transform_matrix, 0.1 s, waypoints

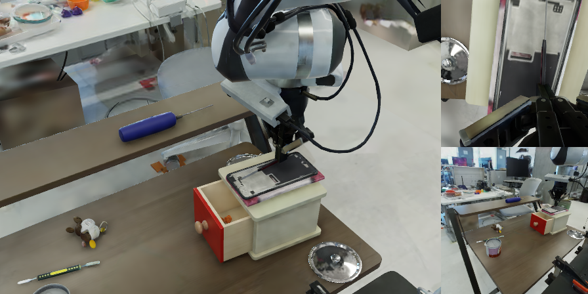R 598 -219 151, 0 0 -100, 99 11 0, 2. Camera 23 259 732, 68 -41 -60, -51 -86 0
matrix: -0.109 0.994 0.000 0.598 0.994 0.109 0.001 -0.219 0.001 0.000 -1.000 0.151; gripper: 0.002

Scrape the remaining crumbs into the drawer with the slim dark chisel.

matrix: 0.005 1.000 -0.007 0.583 1.000 -0.005 0.006 -0.216 0.006 -0.007 -1.000 0.155; gripper: 0.000
